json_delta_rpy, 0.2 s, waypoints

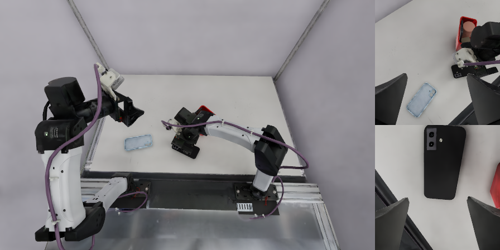R 207 22 93, 8 35 -93, 93 -36 -5, 89. L 226 218 391, 72 -59 -37, -64 -77 0, 90. Camera -114 16 848, 49 2 -87, 2 -100 -1

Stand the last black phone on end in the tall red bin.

{"right": {"position": {"x": 11.4, "y": 41.2, "z": -23.5}, "rotation": {"roll": -16.4, "pitch": 3.6, "yaw": -4.6}, "grip": 1.00}, "left": {"position": {"x": -22.1, "y": -13.8, "z": -0.3}, "rotation": {"roll": -0.1, "pitch": 0.6, "yaw": -7.7}}}
